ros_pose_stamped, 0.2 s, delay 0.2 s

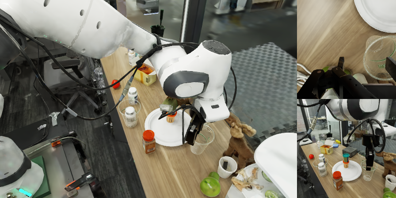R 593 -215 148, -1 -3 -100, 86 50 -2, 66. Camera 251 -506 742, 34 62 -70, 88 -48 0
pose: {position: {x: 0.5926, y: -0.2146, z: 0.1476}, orientation: {x: 0.498, y: 0.867, z: -0.014, w: 0.001}}
gripper: {position: 0.0659}

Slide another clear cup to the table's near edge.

pose: {position: {x: 0.6038, y: -0.2184, z: 0.1409}, orientation: {x: 0.518, y: 0.856, z: 0.000, w: 0.000}}
gripper: {position: 0.0665}
